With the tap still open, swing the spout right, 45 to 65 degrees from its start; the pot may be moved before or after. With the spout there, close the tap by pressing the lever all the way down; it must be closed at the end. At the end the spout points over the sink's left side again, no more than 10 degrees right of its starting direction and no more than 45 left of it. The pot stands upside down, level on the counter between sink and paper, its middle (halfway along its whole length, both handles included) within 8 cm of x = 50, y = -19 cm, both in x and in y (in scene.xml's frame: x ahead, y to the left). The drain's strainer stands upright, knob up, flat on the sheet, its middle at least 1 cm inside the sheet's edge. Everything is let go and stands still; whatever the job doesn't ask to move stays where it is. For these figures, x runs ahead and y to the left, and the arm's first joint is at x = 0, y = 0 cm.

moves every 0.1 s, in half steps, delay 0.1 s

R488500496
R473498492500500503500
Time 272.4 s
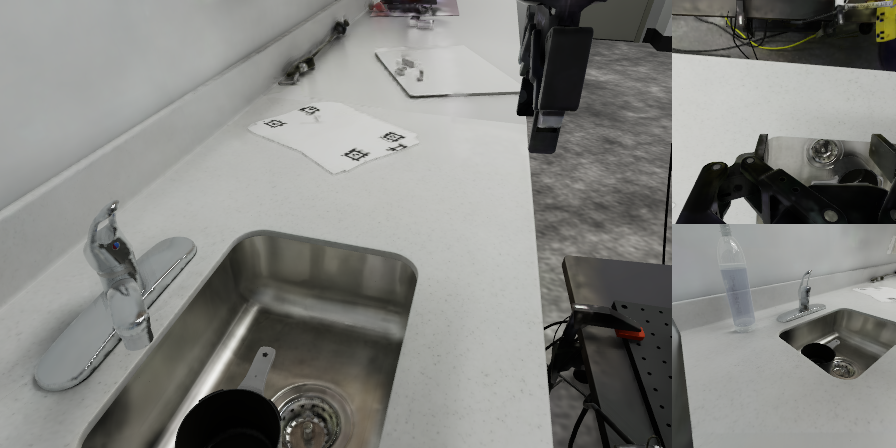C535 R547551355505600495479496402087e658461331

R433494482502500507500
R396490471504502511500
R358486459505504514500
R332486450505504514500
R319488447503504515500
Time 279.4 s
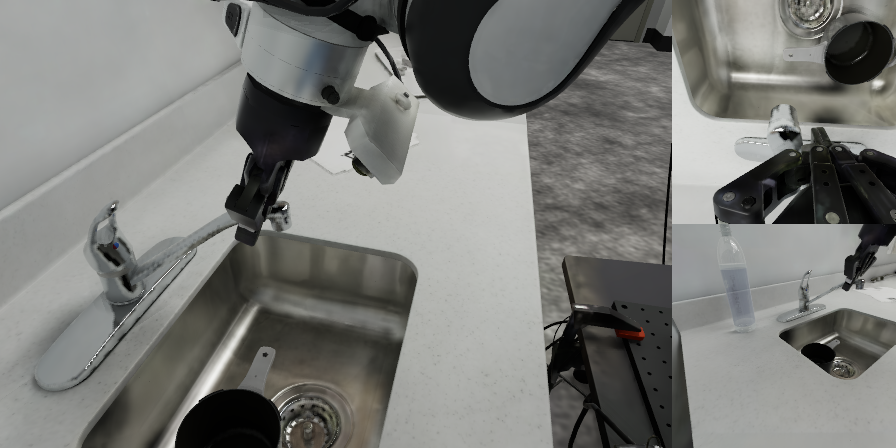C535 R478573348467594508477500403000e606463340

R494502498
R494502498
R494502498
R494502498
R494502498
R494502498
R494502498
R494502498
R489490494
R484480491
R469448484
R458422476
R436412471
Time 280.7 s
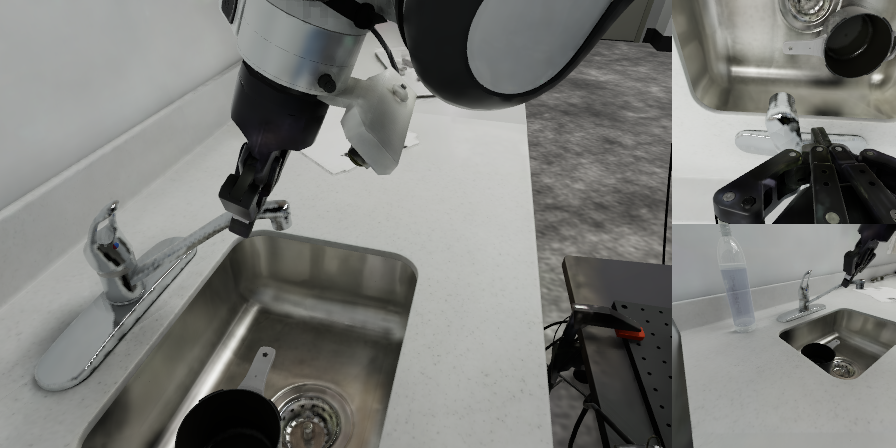C535 R476570348465593508477500403000e606463340

R418410472
R392432483
R368456492498500493500
R363484498498500493500
R363502501498500493500
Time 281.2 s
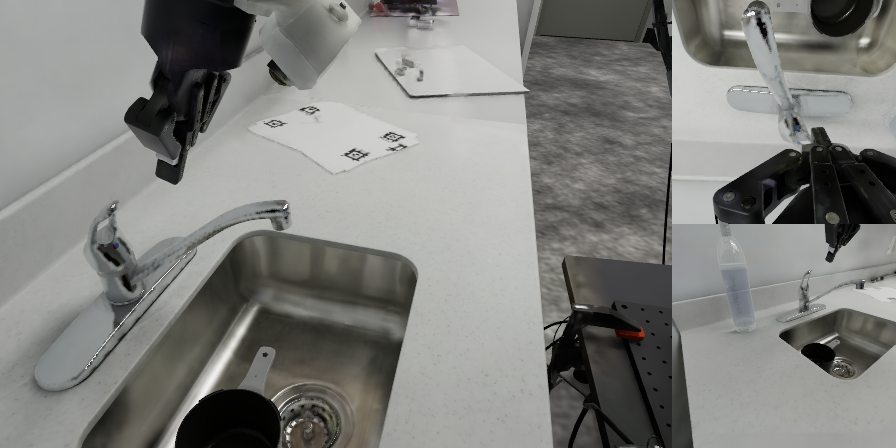C535 R461554345464593508477500403000e600466340

R382524503499500494500
R402536503500500493500
R432542503502500494500
R456540504502498494500
R486530505504498495500
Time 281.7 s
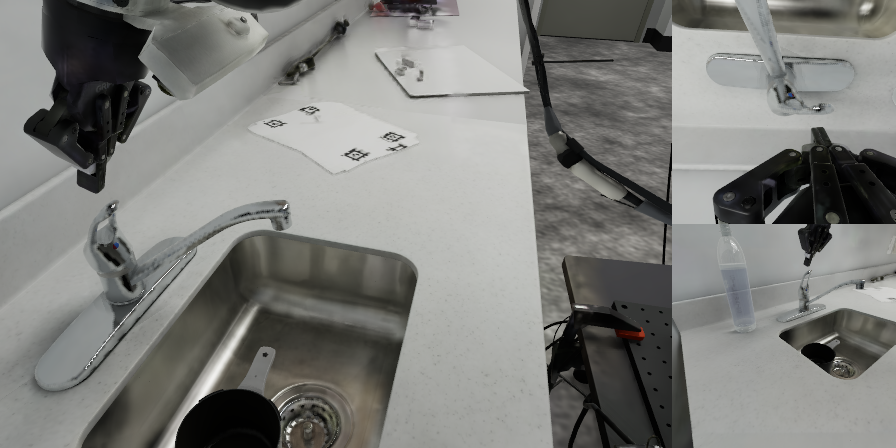C535 R443559347465594506477498403000e584476343

R511520506505500496500
R526510505
R538508506
R548512506
R555512507
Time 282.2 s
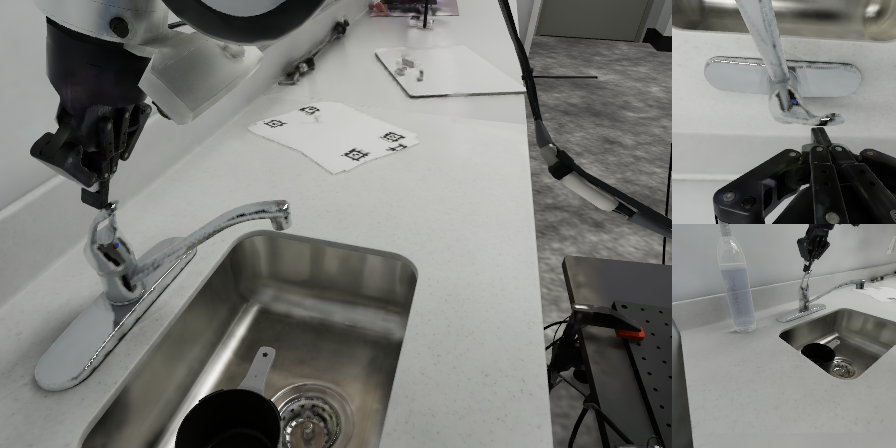C535 R444563348466594506477498403000e583478343

R560516508
R562520507
R558520507
R555520504
R549520502
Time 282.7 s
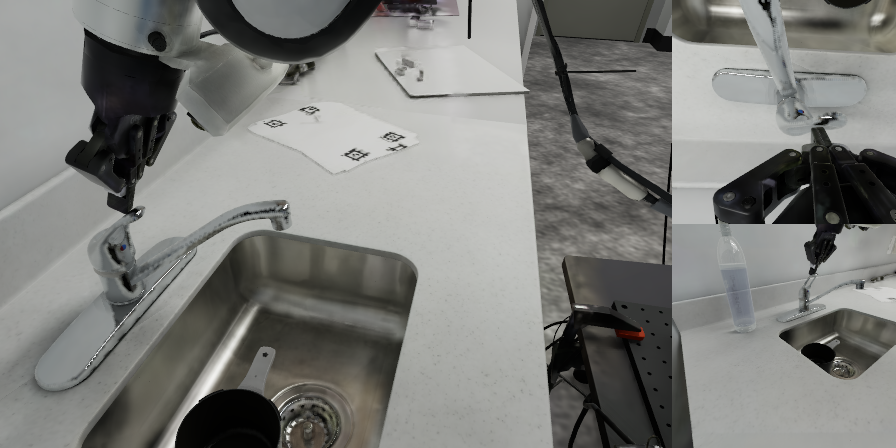C535 R449565350465594507477498403000e586475343

R544518501
R538514499
R532510497
R528506496
R525504497
